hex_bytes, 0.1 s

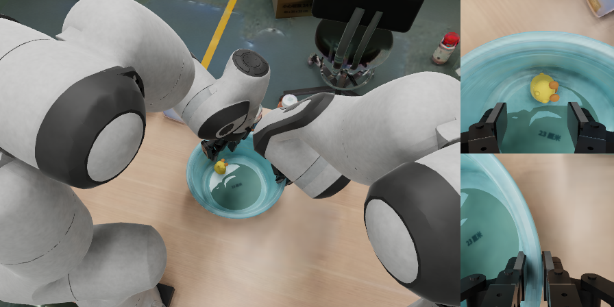R 131 876 451, -29 95 13, 93 31 -21, 12. L -18 856 518, -17 98 4, 80 11 58, 47. Camera 968, 0 86 51, 100 0 0

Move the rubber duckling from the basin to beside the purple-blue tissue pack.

800800800800800800FFB8028067FD80080080071B
